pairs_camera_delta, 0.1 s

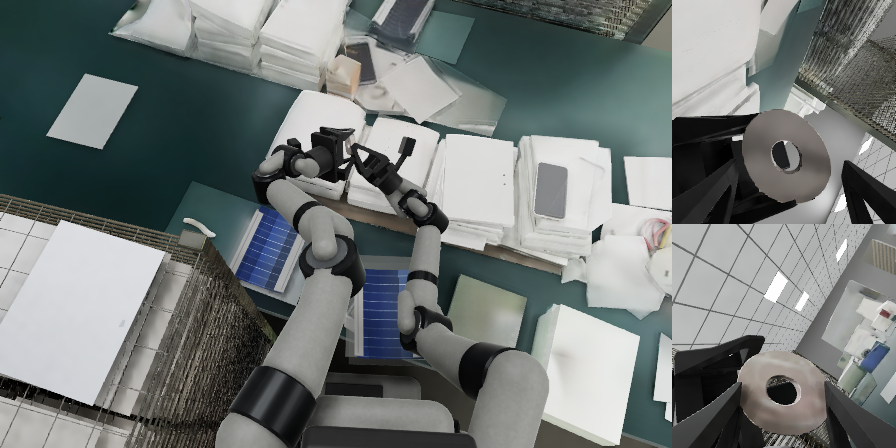R 41 -175 1093, -71 -65 -27, -15 -24 96, 49. L 32 -176 1075, 66 -41 62, -5 -86 -51, 66. Camera 1212, 0 -39 -92

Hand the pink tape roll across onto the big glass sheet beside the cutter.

R: position x=+0 y=+0 z=+0 grip=-43 | L: position x=-1 y=-1 z=+6 rotation rx=-0.3 ry=-0.8 rz=+0.0 grip=+1
